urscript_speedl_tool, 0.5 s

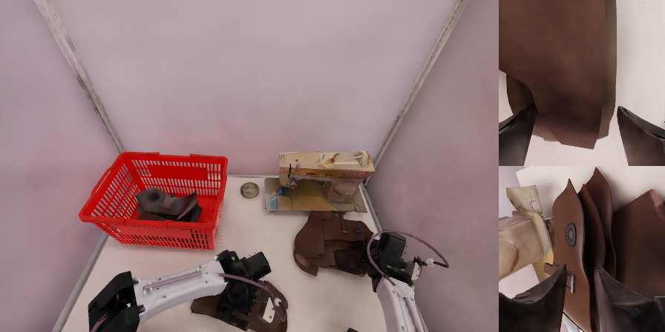R 404 761 377, 42 67 62, -20 73 -65, 25. L -51 810 203, 13 98 -15, -37 -10 -93, 78. Camera 878, 0 71 71, 100 0 0

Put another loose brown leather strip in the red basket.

speedl(in_tool([0.000, 0.000, 0.000, 0.00, 0.00, 0.00]), a=5) # right
rq_move(180) # right
speedl(in_tool([0.000, -0.001, 0.001, -0.02, -0.01, 0.01]), a=5) # left
rq_move(23) # left
